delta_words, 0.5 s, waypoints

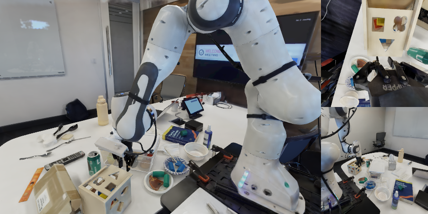R -145 499 578, -2 100 1, -89 -2 45, 39. Camera 633, 1 33 94, 100 -4 0

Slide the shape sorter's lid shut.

R left 15 down 6 near 18 tipnear 1 cw 1 tipright 1 close 1
